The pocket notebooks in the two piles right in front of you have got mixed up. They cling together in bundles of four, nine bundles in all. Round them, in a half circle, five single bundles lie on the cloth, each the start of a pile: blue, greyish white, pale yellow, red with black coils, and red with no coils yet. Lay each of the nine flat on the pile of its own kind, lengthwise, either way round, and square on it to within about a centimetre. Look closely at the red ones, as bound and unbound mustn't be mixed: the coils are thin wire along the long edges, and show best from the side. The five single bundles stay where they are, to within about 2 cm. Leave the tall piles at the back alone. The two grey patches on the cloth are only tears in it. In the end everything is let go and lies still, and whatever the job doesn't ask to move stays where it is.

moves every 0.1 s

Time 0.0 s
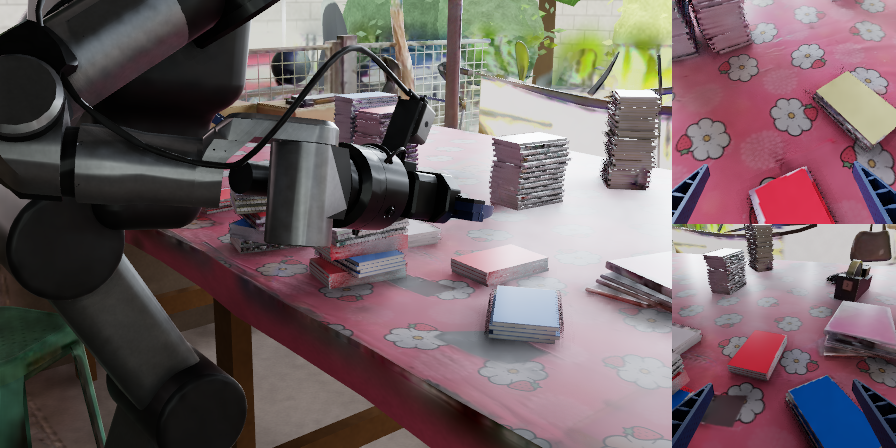C516 R538564483563526573577497436101e431529423 L451567644580557519524498403101e364542579

R504501502496499498500 L503499498503502502500
R508501504492498497500 L507497496506505505500
R522505507484494493500e535491466 L515493491512512510500
R534510507476491489500e557487455 L521489488518517514500
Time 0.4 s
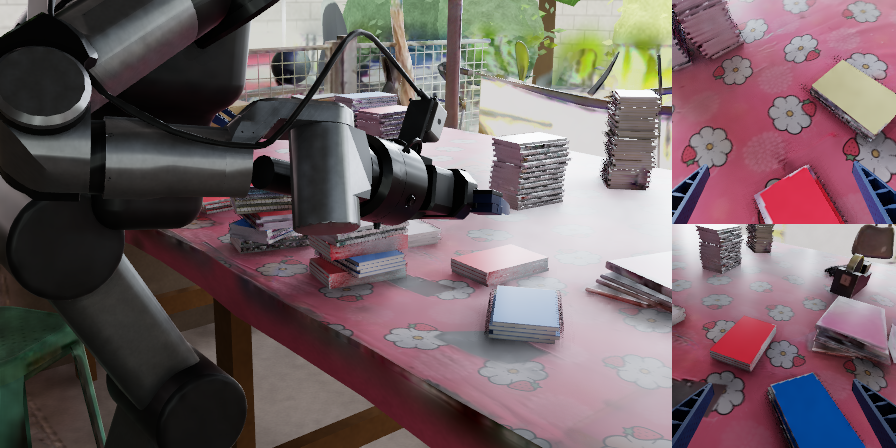C516 R545567483562536570578480441101e440528416 L455565642575563518512513402101e364538584

R543504516472487488500 L526486484522522517500e498471537
R550496524470484488500 L527485481523525519500e502460546
R552480536469481486500e597514495 L525484479522528520500
R551466542471482486500 L523483478521529520500
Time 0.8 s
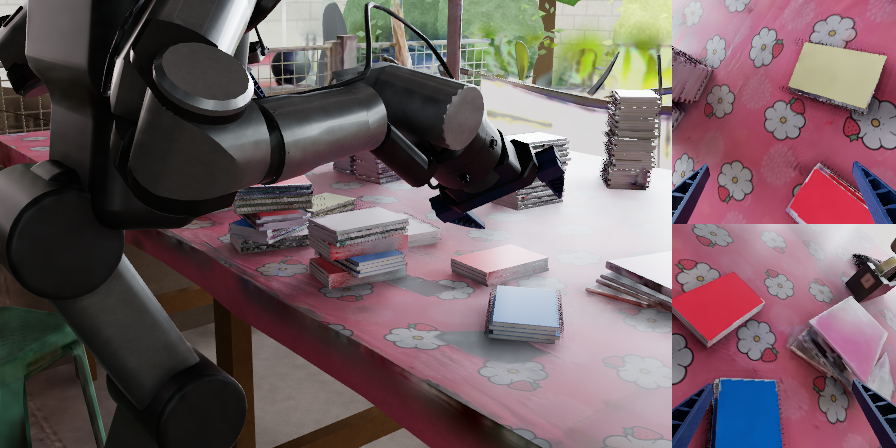C516 R563566492553558562583450475101e475526407 L465559634561578515469541414101e366523601

R533454548474481487500 L521482477520530519500
R518451550474479489500 L518482475518532519500e525429541
R499452546474476489500 L514481473516533518500e527419534
R486455541473475490500 L510482473516533519500
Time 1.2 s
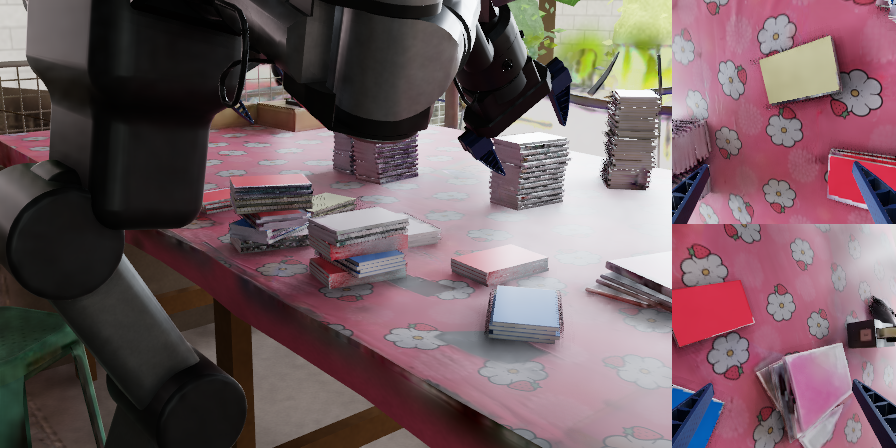C516 R567550510543574551576439523101e513510414 L471552623544589510424543452101e378498616

R471465531473473492500 L508482469513533518500
R466469521473471492500 L507480467512535517500e547485516
R460478512474469494500 L508479464509535515500e546485512
R454483508475466496500e526482540 L506480463507535515500
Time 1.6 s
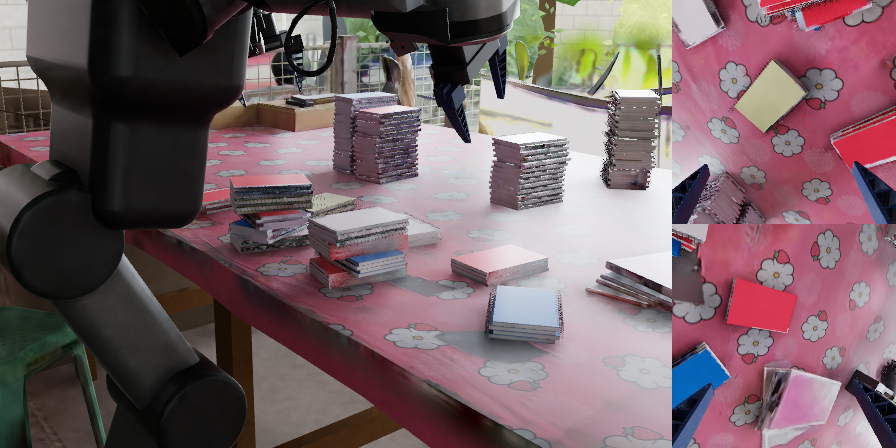C516 R550542516530589534550456575101e530492429 L473546608524597507403524504101e396487622

R454489504479466498500e515468530 L503482462505536514500
R456494497479466500500 L500483462504536514500
R464495495480466502500 L500487467503530512500
R471493499481465503500 L500490472502525510500
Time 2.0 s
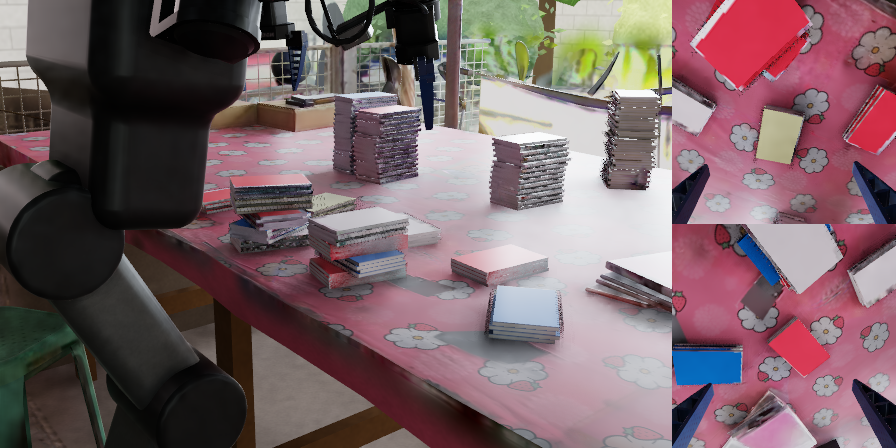C516 R532541515513598515503484599101e534479441 L472540593507600503414504550101e410473621

R477494501485470504500 L499494481501517506500
R481494501488474504500 L500497489500510503500
R488497500492483503500 L500499495500504502500
R494498501495490502500 Le500488495
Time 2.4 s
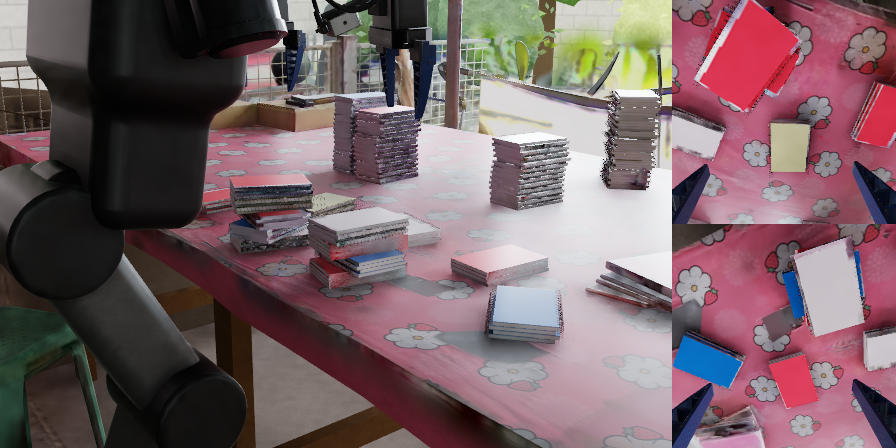C516 R525539515504600502471499596101e534470449 L472539588502600503421500561101e415469619

R497499500498495501500 Le498490496
hold
hold
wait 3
L500506496500504500500
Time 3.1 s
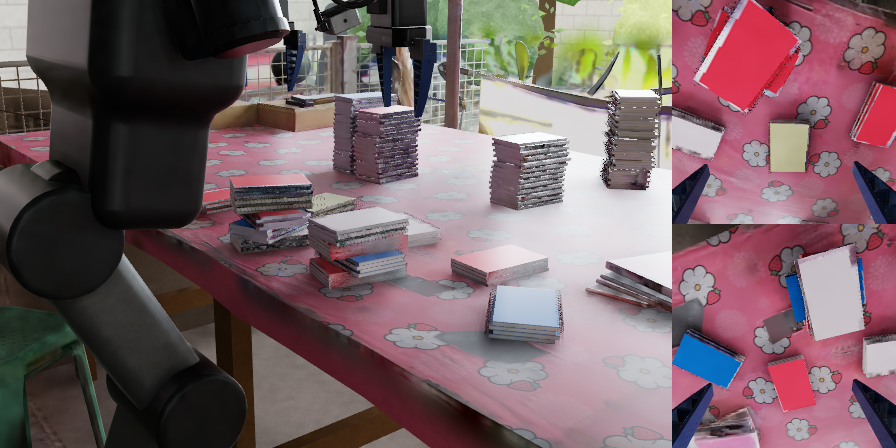C516 R524539515503600501468500595101e534469450 L472539588502600503421500562101e415467618

L501512492499509500500
L500526484499518501500
L501537478499524502500e517505500
L500543474499527502500e524507499
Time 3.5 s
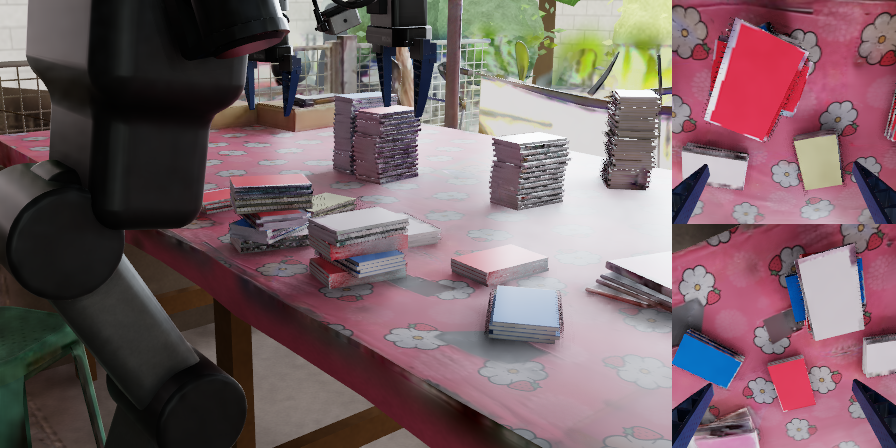C516 R524539515503600501468500595101e534469450 L473551581502600501442501581101e420470618

L500544475500529502500
L499543475500527502500
L499541477499523502500
L498529485499515502500
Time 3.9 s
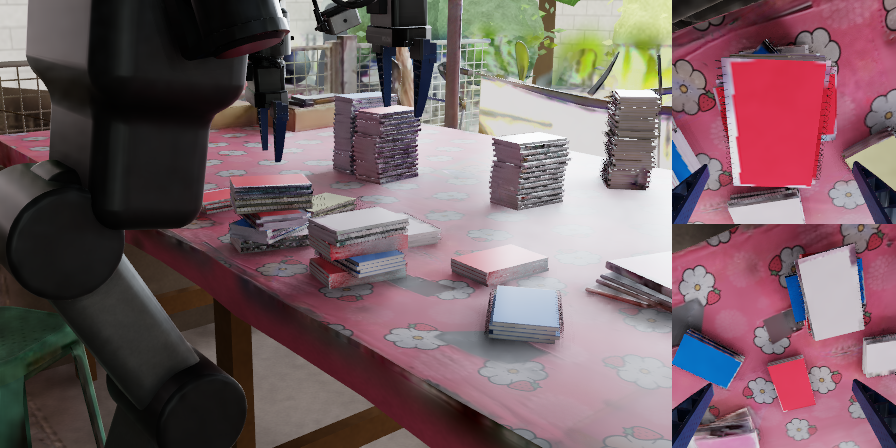C516 R524539515503600501468500595101e534469450 L474567572501600500474500597101e431476618

L497519492499507502500
L499509496500503501500
L499503498e503497498
hold
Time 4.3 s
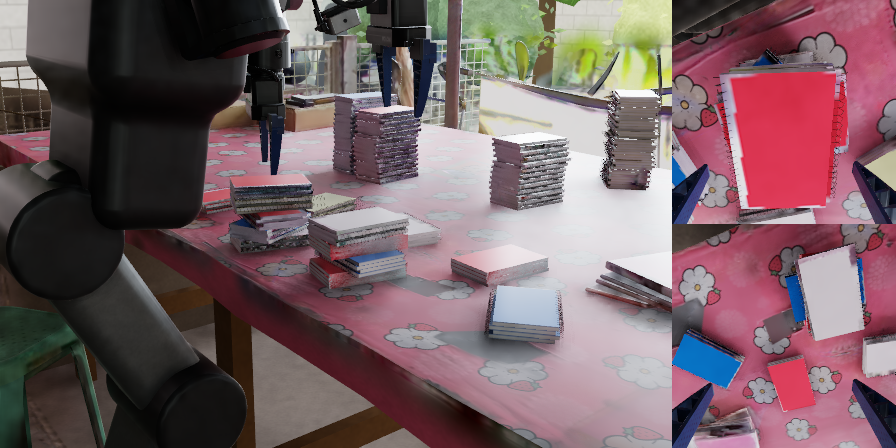C516 R524539515503600501468500595101e534469450 L474570571500600500478500598101e433478617

hold
hold
hold
L500508499
L501515499500499500500
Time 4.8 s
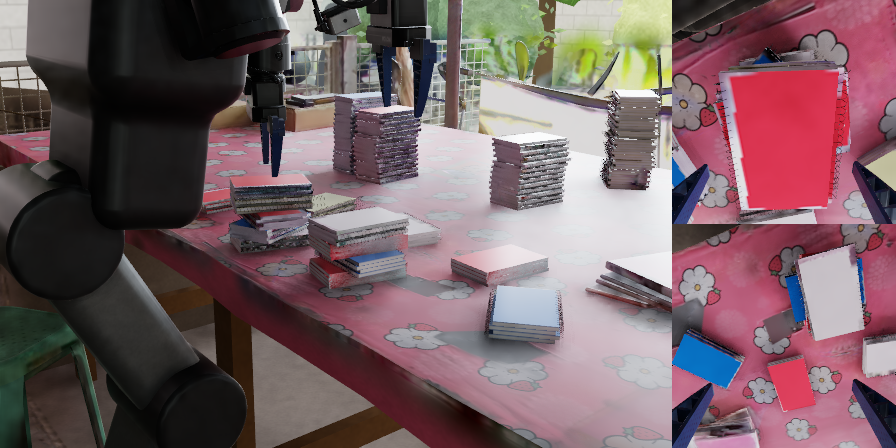C516 R524539515503600501468500595101e534469450 L474572571500600500478500598101e434479617

L499519500
L499519500
L498516500500500500491
L499512500500500500491
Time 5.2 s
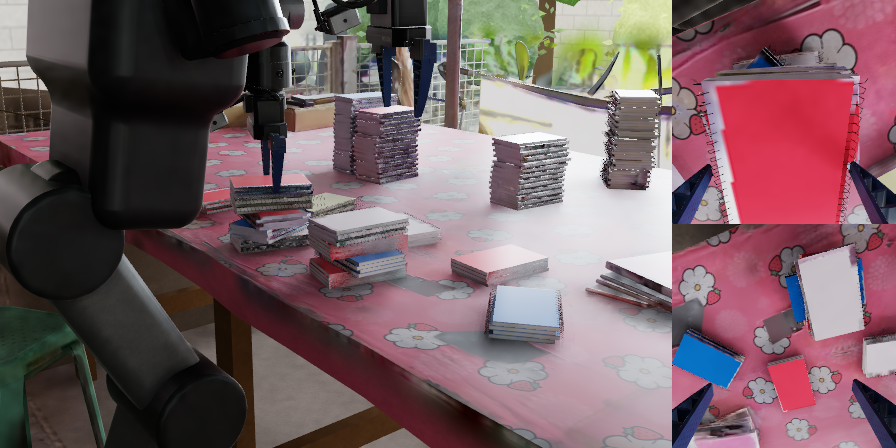C516 R524539515503600501468500595101e534469450 L474579571500600500477500597095e436482617

L499506499500500500465
L499503499500500500469
L499501499499500500482
L499501500499500500483
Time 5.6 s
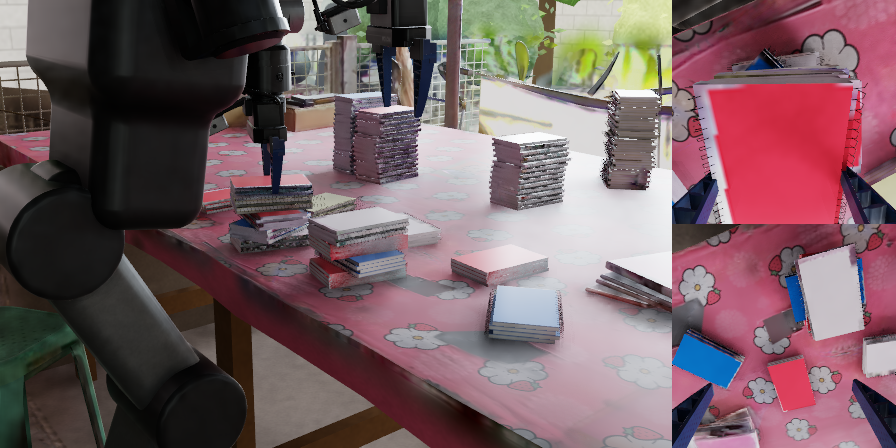C516 R524539515503600501468500595101e534469450 L474580571500600500477500597080e436483617

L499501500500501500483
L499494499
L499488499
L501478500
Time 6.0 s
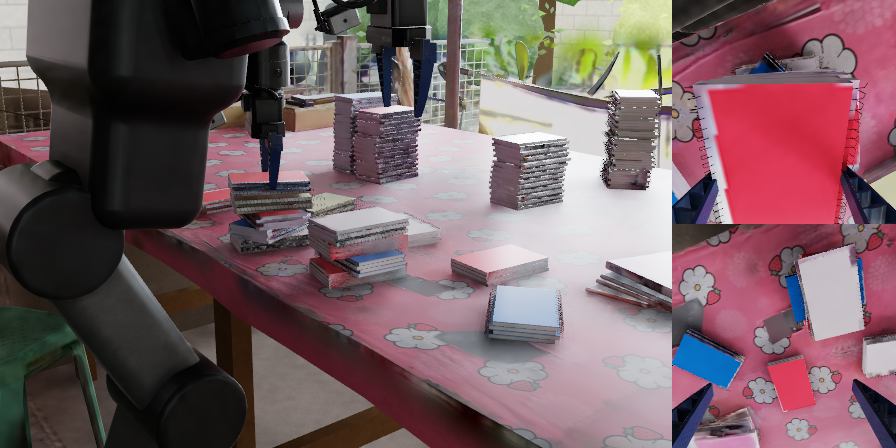C516 R524539515503600501468500595101e534469450 L473577570499600500478500597080e435481617

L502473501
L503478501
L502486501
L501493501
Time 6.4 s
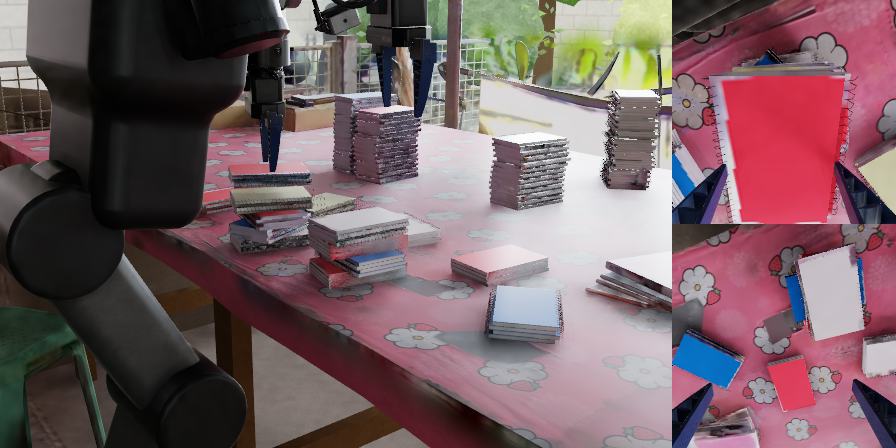C516 R524539515503600501468500595101e534469450 L473570570500600500478500597069e433477617

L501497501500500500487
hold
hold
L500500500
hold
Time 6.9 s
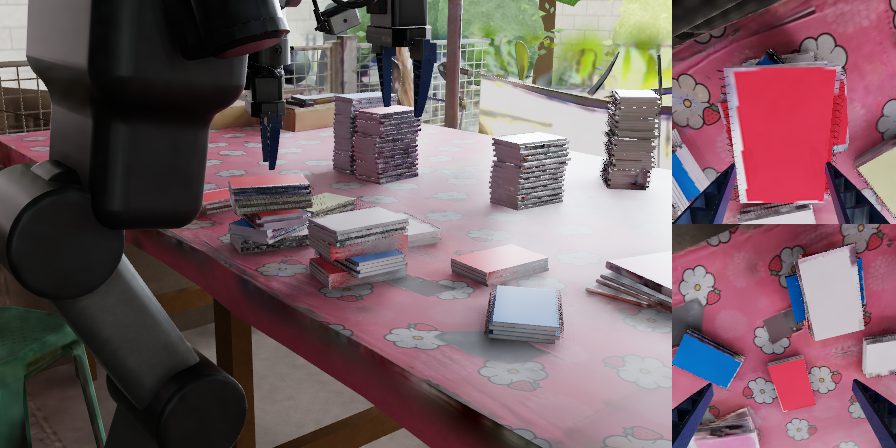C516 R524539515503600501468500595101e534469450 L473569570500600500478500597063e433477617

hold
hold
L500500500500500500538
L500500500500500500538
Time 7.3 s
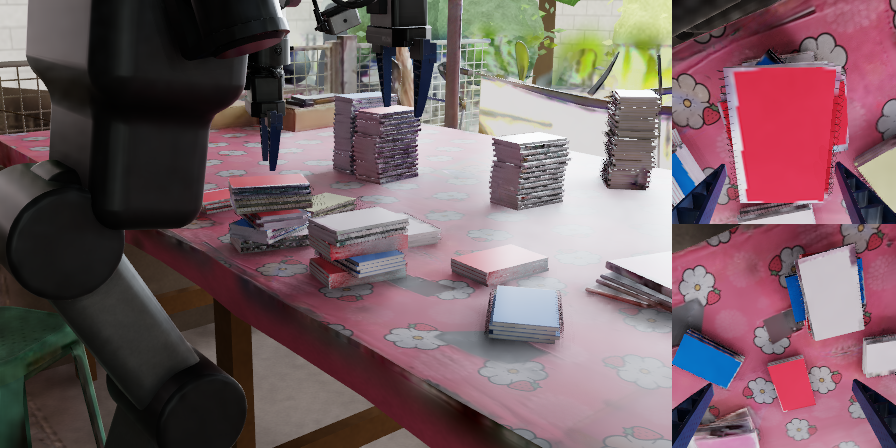C516 R524539515503600501468500595101e534469450 L473569570500600500478500597086e433477617

L500500500500500500524
L500500500500500500505
hold
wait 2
L500508500500501500500
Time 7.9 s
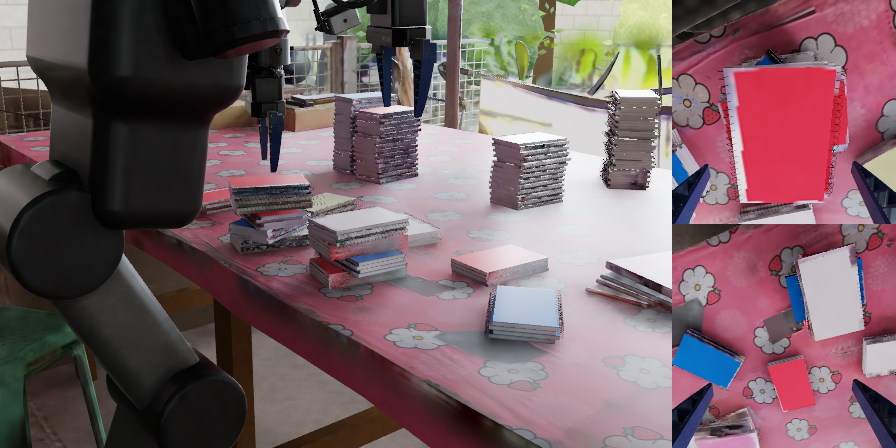C516 R524539515503600501468500595101e534469450 L474570571500600500478500598100e433477617

L499517499500502500500
L497522499
L497522499
L498517499500500501492
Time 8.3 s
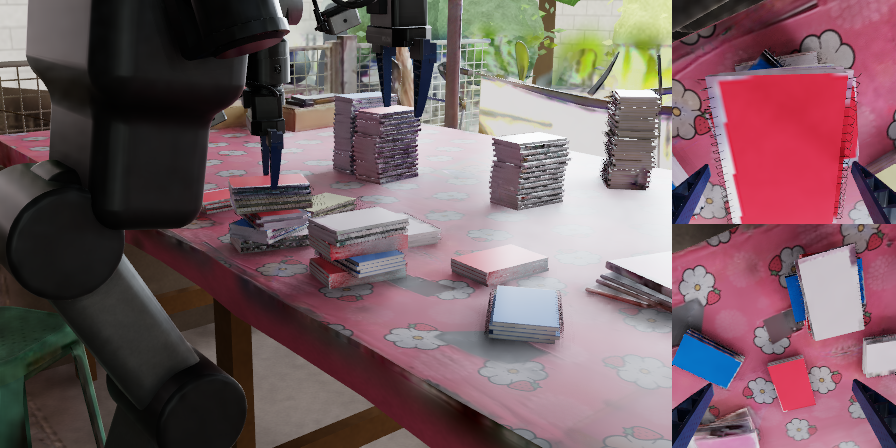C516 R524539515503600501468500595101e534469450 L473577570500600500480500598098e435481617

L498513499500500501492
L499507500499500500465
L499503500499500500469
L499502500500499500483
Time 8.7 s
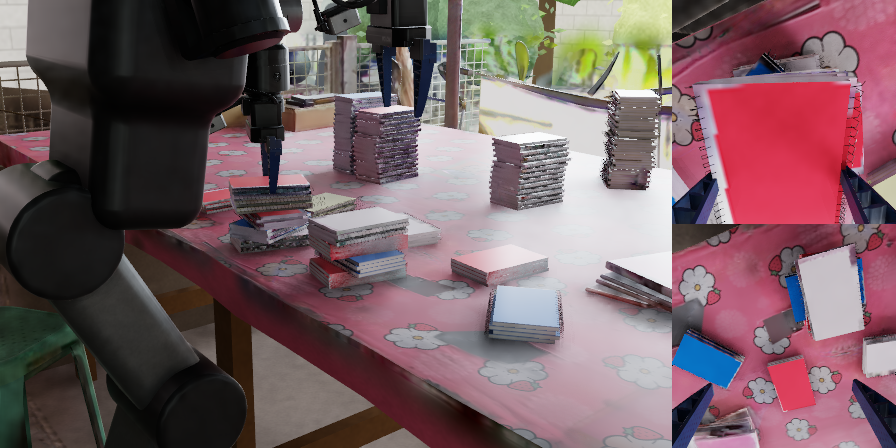C516 R524539515503600501468500595101e534469450 L473579570500600500480500598080e436483617

L499501500500499501483
L499501500500500501483
L499495500
L499488500
